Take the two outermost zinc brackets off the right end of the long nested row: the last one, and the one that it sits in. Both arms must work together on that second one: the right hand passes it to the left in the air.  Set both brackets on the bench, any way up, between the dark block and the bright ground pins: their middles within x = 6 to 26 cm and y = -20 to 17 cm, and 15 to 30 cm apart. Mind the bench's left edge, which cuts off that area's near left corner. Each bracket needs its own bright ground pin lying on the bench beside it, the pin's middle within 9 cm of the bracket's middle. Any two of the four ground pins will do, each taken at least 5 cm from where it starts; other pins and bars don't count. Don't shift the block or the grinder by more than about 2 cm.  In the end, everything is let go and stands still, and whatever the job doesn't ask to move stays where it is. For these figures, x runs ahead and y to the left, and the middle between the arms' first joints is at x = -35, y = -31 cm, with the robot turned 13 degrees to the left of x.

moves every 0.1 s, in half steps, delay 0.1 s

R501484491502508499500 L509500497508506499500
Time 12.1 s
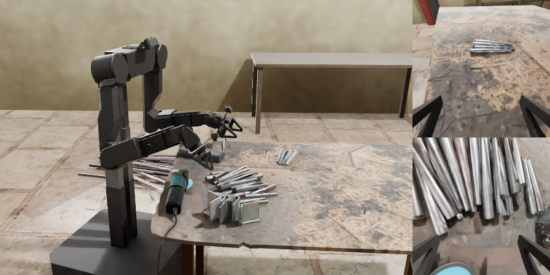C520 R505683653555582483518469407099e405670653 L544683758587536467465500406099e435679809

R501472480506516500500 L519498495516510496500
R506430457512532498483 L541500489532518495488
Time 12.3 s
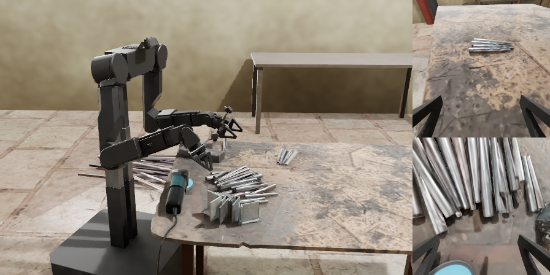C520 R504682650551584480514469406099e406670653 L544684756586538466462503408099e437679810

R510396441517546494483 L561496486546526492488
R521396420517550487476e536406367 L571494484548530491485
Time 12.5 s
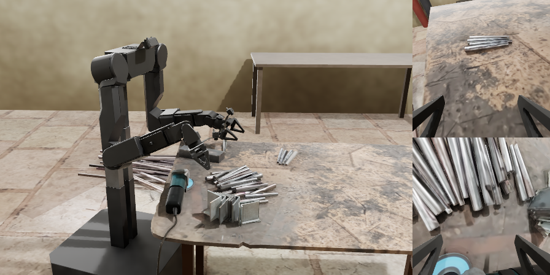C520 R505673645548585479495478403081e410667649 L548684754583543464453518414087e444678813

R513420397511548496485e520356322 L567498486548530493491
R493464349499548509476 L565504486551528494486
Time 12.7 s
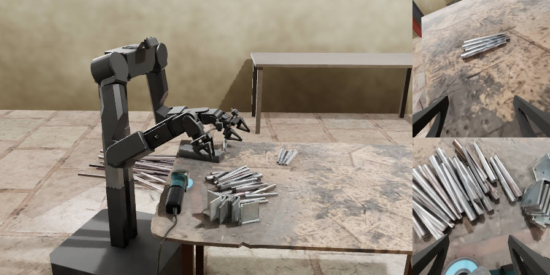C520 R507666640549584478481486403070e413661640 L553684752580546462446529421080e452676816

R505492353512550504484 L567502486548528493491
R512526370525554504476e526474484 L567500486548530493486
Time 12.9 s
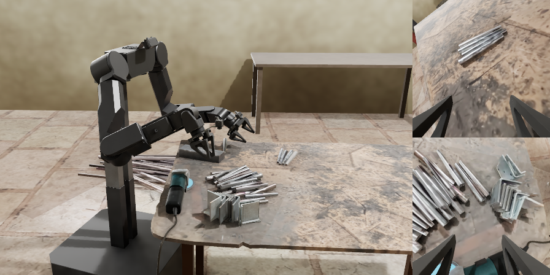C520 R506660621542585469461486409049e414649627 L559685749576552461437546437068e465671819

R510520354524556502484e533458473 L567500492551528494491
R508510354516550503479 L567500492549528495486
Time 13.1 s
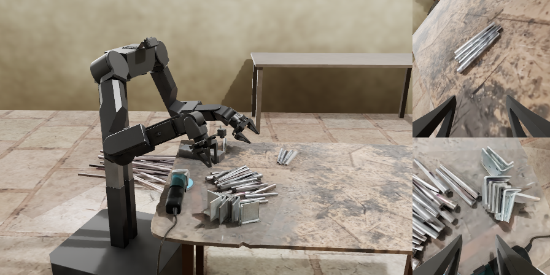C520 R509662609538588470445495417032e417646626 L564686747572558463431556454059e475666819

R499522364515548505488 L569500490548528493491
R501552421512530504494 L570502493548526493486
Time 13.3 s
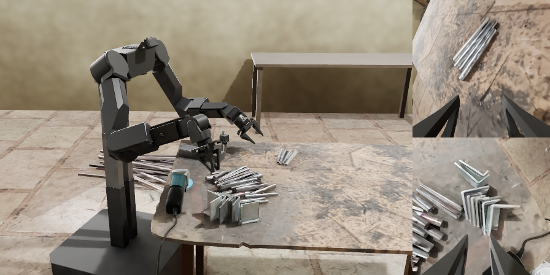C520 R509663595532589467432498427020e420643624 L570686744570563466428564473049e485661818

R503570467508514504500e511498500 L567502492549526495491
R503570503508504504500e503502503 L568502494549526495486
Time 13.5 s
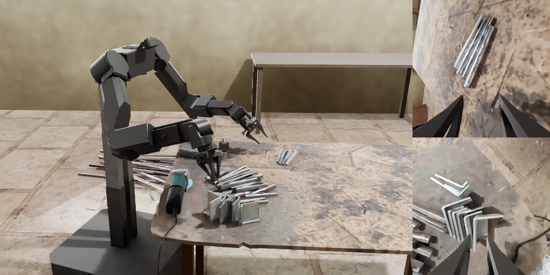C520 R510666590532589467427501431020e422642624 L575687742567567469428569492040e494655816

R498558507503500508500 L568500494547526493491
R497534503 L559512499535518496493
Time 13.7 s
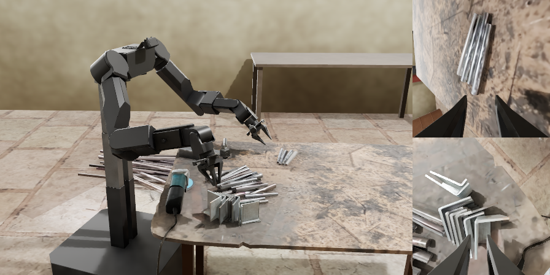C520 R510670590531589467428499431020e422642624 L580687740566570472429570507033e500650813

R498522505 L546524498523510498500
R498518507 L529534498515504501500
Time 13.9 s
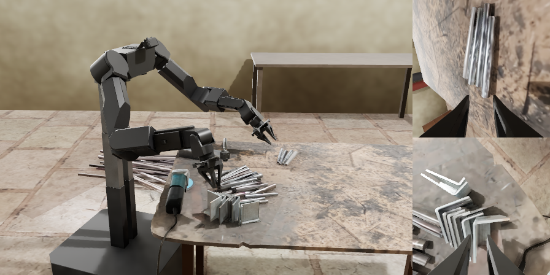C520 R510672590530589467427499431020e422642624 L586689741566571477432570521029e506644810

R498516505e497488491 L513532482
R498516505e497488491 L508512480
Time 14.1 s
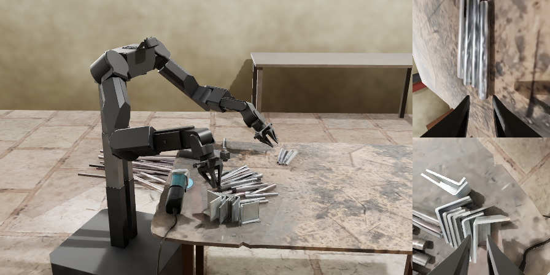C520 R511673592531590470428502431020e422642624 L587694740565573479431569523029e507643808

R494506496 L507498489
R496494489 L509488495
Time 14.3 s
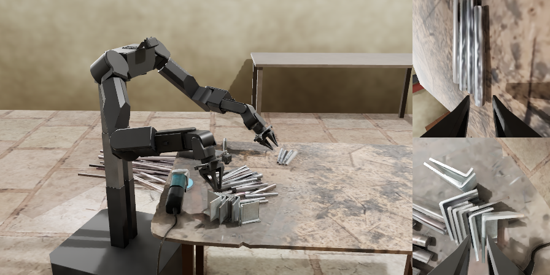C520 R511675593530591470429500430020e423642624 L587695740565573479430568523029e507644807

R497496492 L508486493
R498496494 L508486493
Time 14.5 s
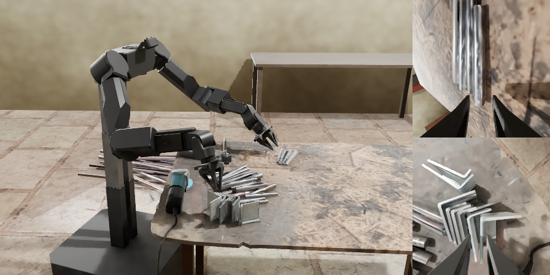C520 R511675592529590469428499430020e422642624 L587694740565573479431568523029e507643806

R499496496 L506492493
L502498495
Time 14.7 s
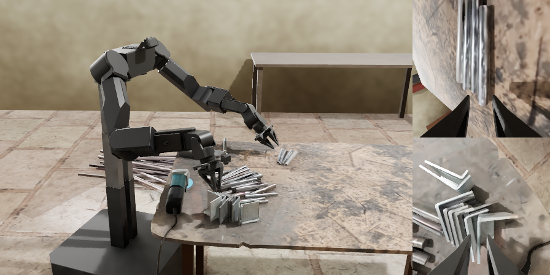C520 R510675592529590469428499431020e422641624 L588693739565573479431569523029e508643806

hold
hold
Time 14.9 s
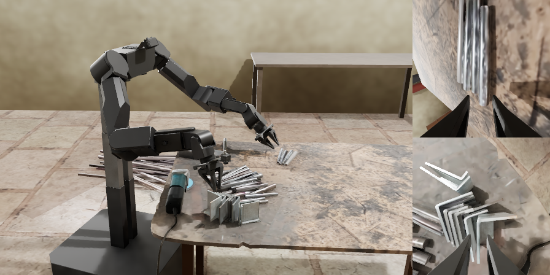C520 R511674592529590469428500431020e422641624 L588693739565573479431569523029e508643806

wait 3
R501506502 L502506493
R501510502500496500500 L506512487500498500500
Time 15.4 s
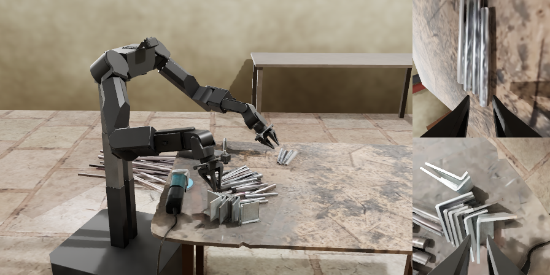C520 R511674591530590469428500431020e422641623 L588694739566572479431569523029e508643805

R500518504 L508518482
R494522502501496502500 L509520479498496501500
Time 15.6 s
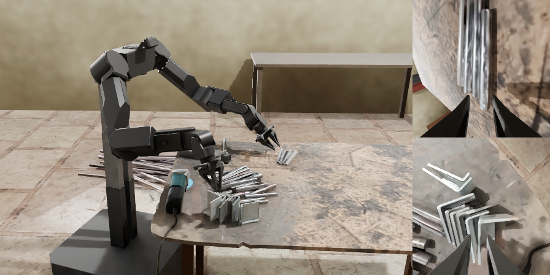C520 R511674591531590469429500430020e422641623 L589695736566572478431569523029e508643803

R494524502e493496494 L507520485
R492528503e493494494 L506520487
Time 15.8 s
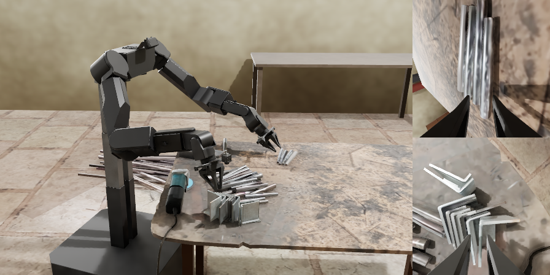C520 R512676592533590471430502429020e422641623 L590697734566572479431569521029e509643800

R490524497 L506518493
R496522501 L508516497
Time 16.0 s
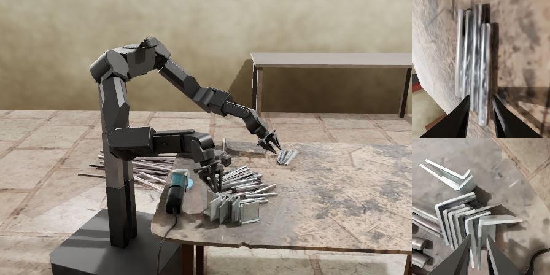C520 R511677591531590470430500429020e421640623 L591698733566572479431569521029e509643798

R497524503 L503514503
R498528505 L500512506
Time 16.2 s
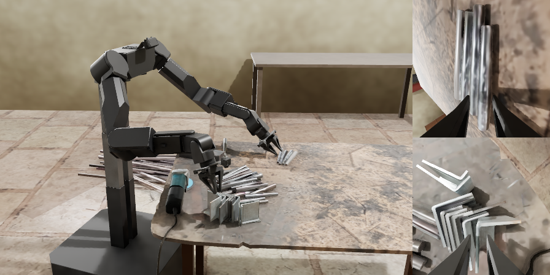C520 R511678590532590469429500429020e421640623 L591700733566572479431569521029e509643797

R498532507 L502510506
R496536506 L502512506
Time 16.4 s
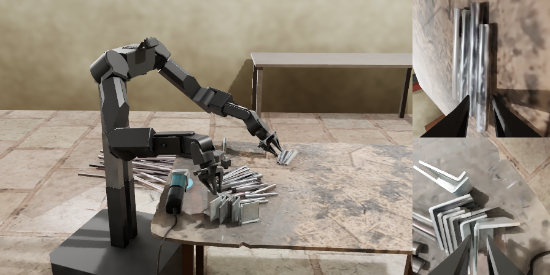C520 R511679589531589468429500429020e421640623 L591700733566572479431569521029e509643797

R494536507 L504512505
R495532508 L507508502
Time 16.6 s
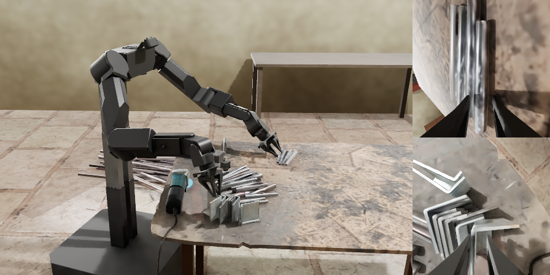C520 R510681588531589468429499429020e421641623 L592701733566572479431569521029e510643796

R496526512503500503480 L506510504503498501494
R499522513503500503480 L500514506503498501494
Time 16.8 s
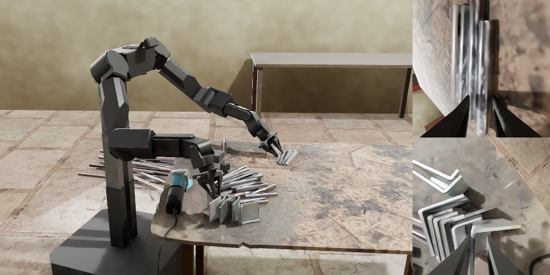C520 R510682588531589468429499430013e421641623 L592701733566572479431569521027e510642796

R499520513503500503493e500498500 L498512505501498502474
R498516511e499498498 L498510505501500502477
